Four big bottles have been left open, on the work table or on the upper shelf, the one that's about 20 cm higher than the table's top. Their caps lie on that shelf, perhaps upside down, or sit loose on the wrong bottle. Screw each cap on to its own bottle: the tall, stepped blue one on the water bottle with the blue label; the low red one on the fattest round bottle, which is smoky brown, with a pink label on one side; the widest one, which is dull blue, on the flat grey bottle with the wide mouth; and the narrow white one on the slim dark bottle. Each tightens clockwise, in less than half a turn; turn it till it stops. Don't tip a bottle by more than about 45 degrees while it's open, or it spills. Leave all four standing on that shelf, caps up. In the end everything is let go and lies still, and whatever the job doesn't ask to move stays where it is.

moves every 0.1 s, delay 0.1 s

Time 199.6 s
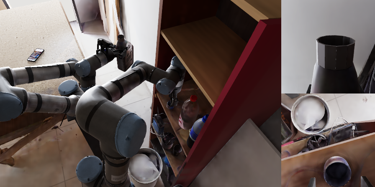C553 R543736415500600500494500600063 L473684477556522580582497443056

R500503500
R500503500
R500503500
R500503499
R500502499
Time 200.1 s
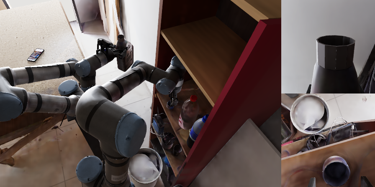C553 R544737415500600500494500600063 L473684477556522580582497443056

hold
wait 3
R497496491
R488489468
R475481437
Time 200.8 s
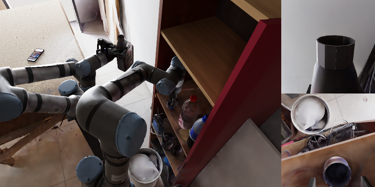C553 R543737412500600500494500600063 L473684477556522580582497443056

R461476408
R451478389
R459484410
R459490414
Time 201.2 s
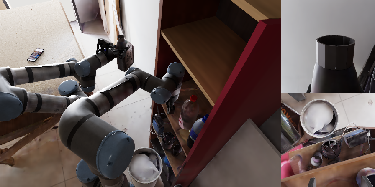C553 R534732392500600500494500600063 L473684477556522580582497443056

R467496433
R477498453
R485499470
R492499484
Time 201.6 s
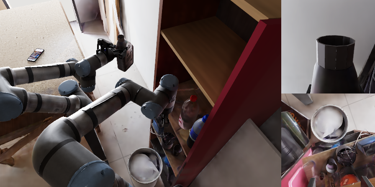C553 R527731377500600500494500600063 L473684477556522580582497443056

R496499493
R498499497
hold
hold
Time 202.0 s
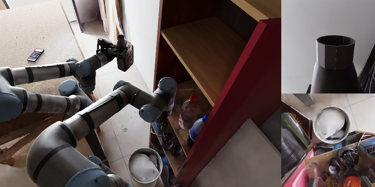C553 R526731375500600500494500600063 L473684477556522580582497443056

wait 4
R501494497
R504477487
R507452472
R508424453
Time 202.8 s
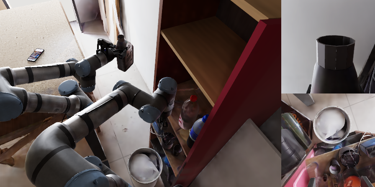C553 R527728373500600500494500600063 L473684477556522580582497443056

R503400433
R501416442
R492406429
R481403421
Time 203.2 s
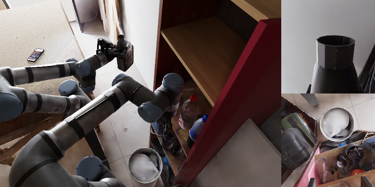C553 R528707360500600500494500600063 L473684477556522580582497443056

R482423435
R474422430
R470430435
R472442445
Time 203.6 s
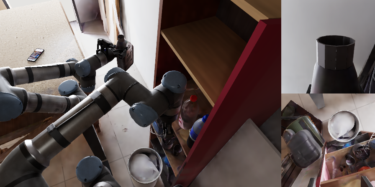C553 R523687343500600500494500600063 L473684477556522580582497443056

R479459460
R486474475
R493486487
R496493494
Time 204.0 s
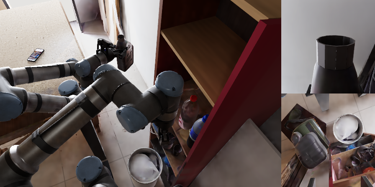C553 R518678333500600500494500600063 L473684477556522580582497443056

R499496497
R499498499
hold
hold
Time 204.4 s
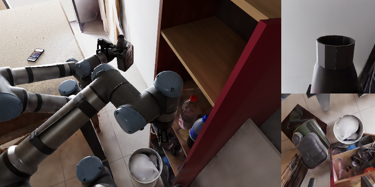C553 R518677333500600500494500600063 L473684477556522580582497443056

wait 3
L501500499
L504499494500502500490
L508498487499503500490
L514497478498505500490
L519496468498507500490
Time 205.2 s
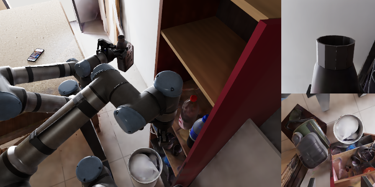C553 R518677333500600500494500600062 L475684475558523578581496441056

L524496458497509501490
L527495447497511501490
L529493438497512501490
L529492429498513501490
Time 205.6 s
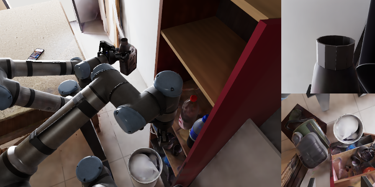C553 R518677333500600500494500600062 L480683465563525574577496436056

L527491421499514501490
L524490414500514501490
L519489410501514500490
L513488408501514500490
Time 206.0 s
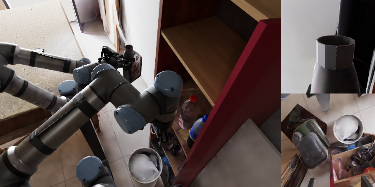C553 R518677333500600500494500600062 L487681446571526566569496428056

L507487408502514499490
L501487412502513499490
L497488418502512498490
L494489428502511498490
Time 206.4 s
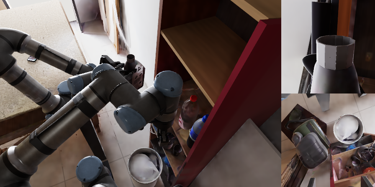C553 R518677333500600500494500600062 L489678425578525558560496420056

L492490441502509498490
L493492457502507498490
L495495472501504499490
L497497484
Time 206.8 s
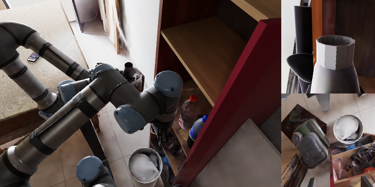C553 R518677333500600500494500600062 L488676411582523552554497416056

L498498492
L499499496
L499499498
hold
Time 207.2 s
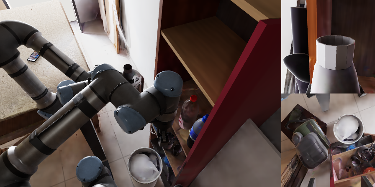C553 R518677333500600500494500600062 L487675409583522552554497416056

hold
hold
hold
hold
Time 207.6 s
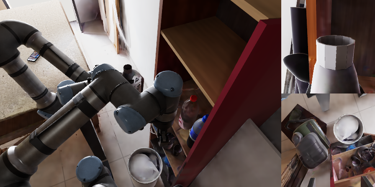C553 R518677333500600500494500600062 L487675409583522552554497416056

L506500500
L523502497
L548505495499501501490
L578510495
L608517498498503502490
L634527506498503502490
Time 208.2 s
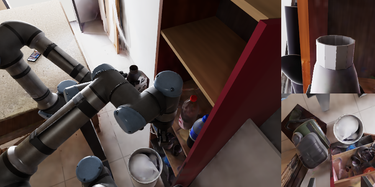C553 R518677333500600500494500600062 L500677408583523551553496415056

L611524508499503501490
L622534520
L629544533500503500490
L603538530
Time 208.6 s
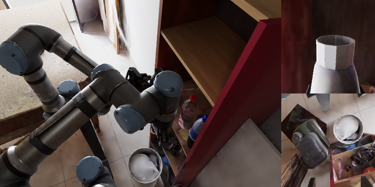C553 R518677333500600500494500600062 L529683411584525549551496414056

L609547542501503499490
L607554551501503499490
L583545543
L579549548502502499490
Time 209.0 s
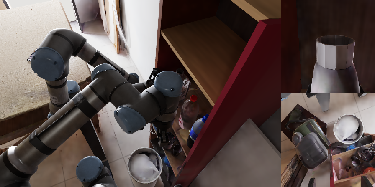C553 R518677333500600500494500600062 L556694421585524547549496413056

L567546547502502499490
L553539540
L537529530
L522519519
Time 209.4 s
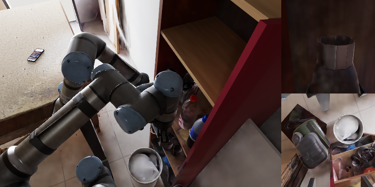C553 R518677333500600500494500600062 L571704431586523546548497412056

L512511510
L506506505
L503503503
L501502501
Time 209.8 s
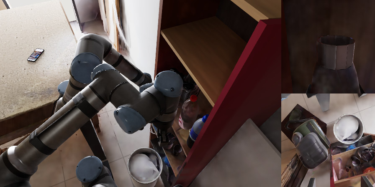C553 R518677333500600500494500600062 L573706433586523546547497412056

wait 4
L499500499
L499501499
L499502499
L500503499
L500503500
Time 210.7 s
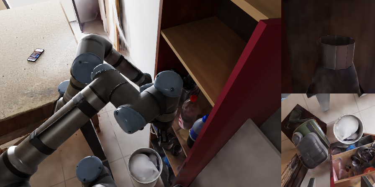C553 R518677333500600500494500600062 L573707433586523546547497412056

L500504500
L500504500
L500504500
L501505500
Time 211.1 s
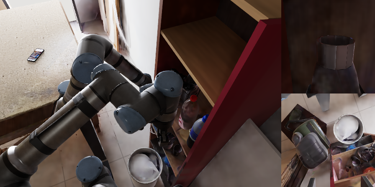C553 R518677333500600500494500600062 L573708433586522546547497412056

L501505500
L501505500
L501505500
L500500500
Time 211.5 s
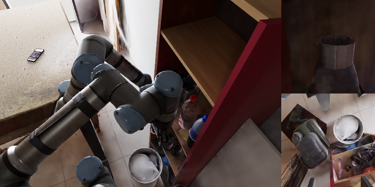C553 R518677333500600500494500600062 L573708433586522546547497412056

hold
L500499500
L499498500
hold
hold
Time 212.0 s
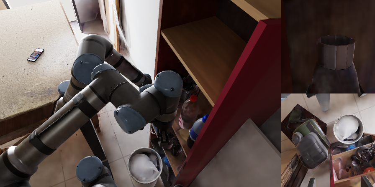C553 R518677333500600500494500600062 L573708433586523546547497412056

hold
hold
L501499500500500499532
L501499500500500500532
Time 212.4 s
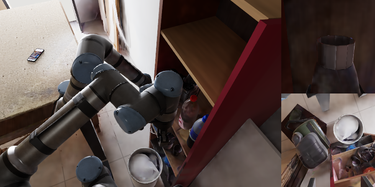C553 R518677333500600500494500600062 L573708433586523546547497412056

L501499500500500500532
L501499500500500500532
L494494497500500500523
L487489493500500500507
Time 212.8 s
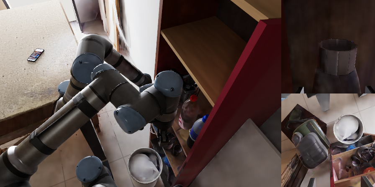C553 R518677333500600500494500600062 L573707433586522546547497412088

L473477486
L460467479
L458466479
L460467480
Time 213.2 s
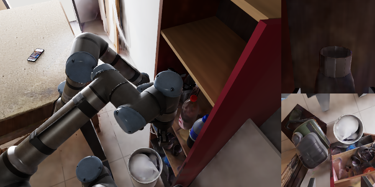C553 R518677333500600500494500600062 L567701430586522546547497412088

L471477485
L481486491
L489493495
L494497497
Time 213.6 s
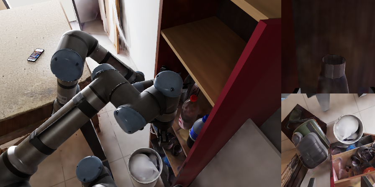C553 R518677333500600500494500600062 L560696426586522546547497412088

L497499499
hold
hold
hold
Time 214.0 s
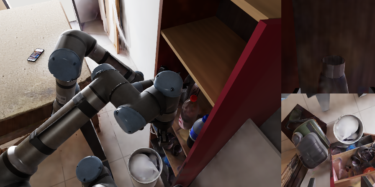C553 R518677333500600500494500600062 L559695426586522546547497412088

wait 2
L489529488498500504500
L458588464493501514500
L459586465493501514500
L426627450491501522500
L438600462493500518500
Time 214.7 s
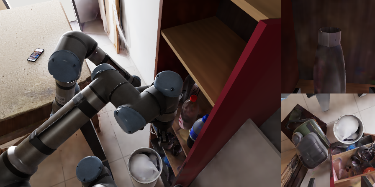C553 R518677333500600500494500600062 L552712419584532544547497412088

L433597465494500518500
L451567477497500513500
L466544485498500508500
L480525492499500505500
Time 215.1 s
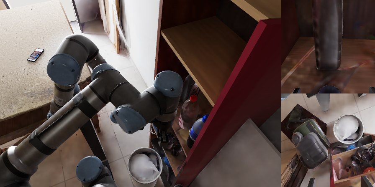C553 R518677333500600500494500600062 L537733411579545542547499412088

L490513496
L496506498
L498504499
L500502500
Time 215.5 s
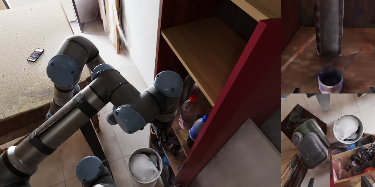C553 R518677333500600500494500600062 L535736410578547542547500412088

hold
hold
hold
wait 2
L505502504500500499488
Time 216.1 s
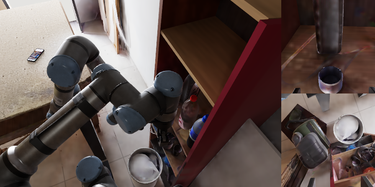C553 R518677333500600500494500600062 L535737410578548542547500412088

L509505507500500499488
L509505508500500499488
L511507509
L513509509500500500490
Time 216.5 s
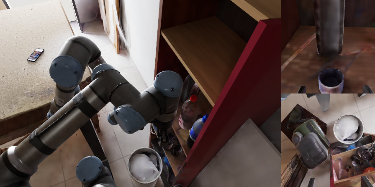C553 R518677333500600500494500600062 L537738412578547542547500412076

L515510510500500500491
L517511511500500500491
L517512511
L518512511
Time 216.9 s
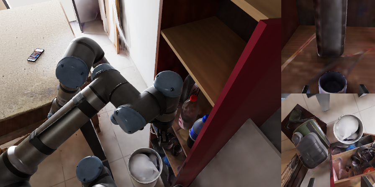C553 R518677333500600500494500600062 L540740414578547542547500412067

L518512511
L515510509
L511507506500500500460
L507504503500500500460
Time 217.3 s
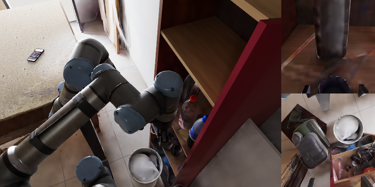C553 R518677333500600500494500600062 L544743416578547542547500412067

L503502502500500500460
hold
L500500500500500500460
L500500500500500500460
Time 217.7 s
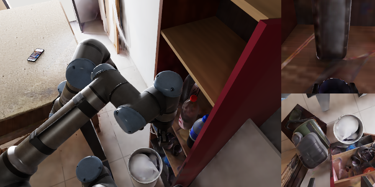C553 R518677333500600500494500600062 L545743417578547542547500412044

L500500500500500500460
L500500500500500500460
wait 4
L497493498
L493486496
L481474490
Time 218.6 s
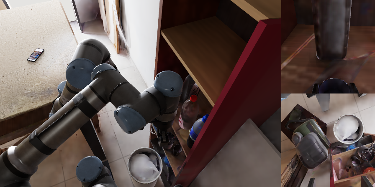C553 R518677333500600500494500600062 L545743417578547542547500412044

L470463484
L459456478
L451452474
L454457476
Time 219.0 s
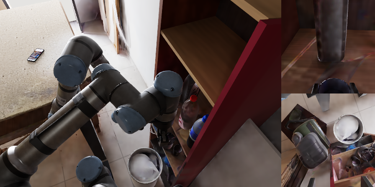C553 R518677333500600500494500600062 L538734413578547542547500412044

L459463479
L471475486517510509490
L481484491534520517490
L490491495549530526490
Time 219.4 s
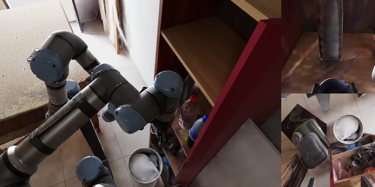C553 R518677333500600500494500600062 L529726408578547542544507410044

L495495497559536531490
L497498498565539534490
L498499499567540535490
L499499499569541536490
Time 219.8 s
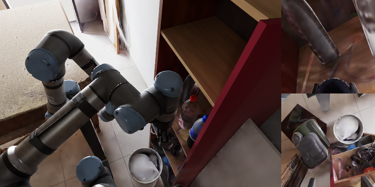C553 R518677333500600500494500600062 L528725408578547542508558419044

L499499500569542536490
L499499500570542537490
L499500500571543537490
L499500500572543538490
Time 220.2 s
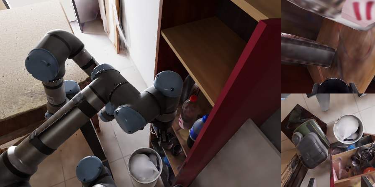C553 R518677333500600500494500600062 L528725407578547542461588473044

L499499500572544538490
L499499500557534530490
L500499500541524521490
L500499500525515513490
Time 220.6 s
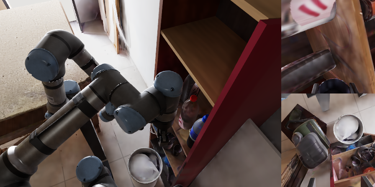C553 R518677333500600500494500600062 L528725407578547542441577524044

L500499500514508507490
L500499500506504503490
L500499500503502501490
hold
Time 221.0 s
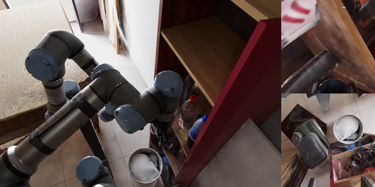C553 R518677333500600500494500600062 L528725407578547542438570536044

hold
hold
hold
L500500499
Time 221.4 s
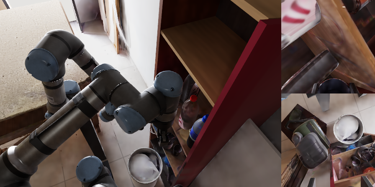C553 R518677333500600500494500600062 L528725407578547542439570537044

L502495498501503499490
L505489497503507497490
L508480494506511494490
L509469493510516490490
L509458491514519486490
L507448490519522483490
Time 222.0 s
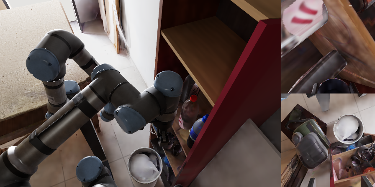C553 R518677333500600500494500600062 L530719406584540536447571547044

L503438488524523480490
L497430487529523476490
L489423487534522473490
L480419486538519470490
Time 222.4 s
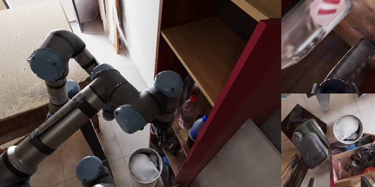C553 R518677333500600500494500600062 L530704403595518524470566569044

L471418486541516469490
L463420485543512468490
L456424484543509467490
L451431484542505468490
